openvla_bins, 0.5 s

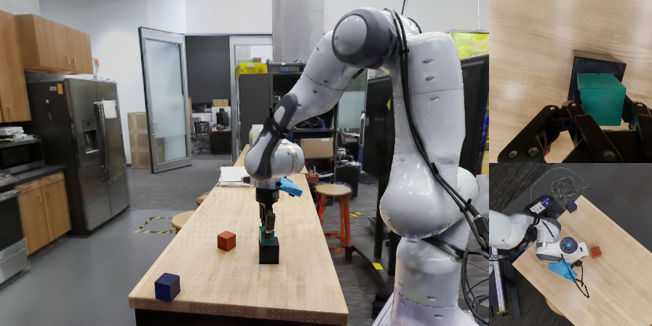R 74 237 1001, 0 98 20, 13 20 -97, 45. Camera 529, 0 -98 -20

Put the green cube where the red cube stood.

116 90 119 127 131 128 15
